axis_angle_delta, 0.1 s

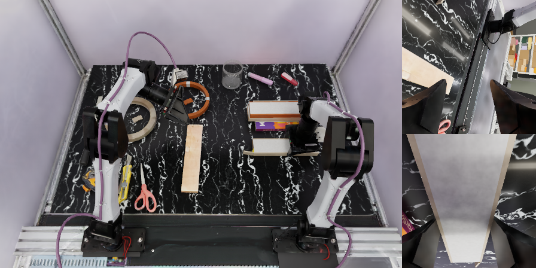R 340 -310 16, -1 -8 -100, -100 -1 2, 64. L 346 76 188, -25 -88 -41, -45 -27 85, 62. Camera -174 7 949, 52 2 -85, 1 -100 -2

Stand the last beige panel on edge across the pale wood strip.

right position: 0.1 0.0 0.3; rotation: 0.00 -0.04 -1.00 0.3; gripper: 2.3
left gripper: 6.2
